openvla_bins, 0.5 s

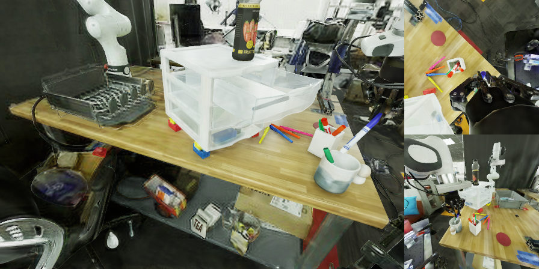R 466 -46 519, 17 76 63, 37 55 -75, 15. Camera 450, 2 -83 -56

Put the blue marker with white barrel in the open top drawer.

128 120 122 128 129 129 1
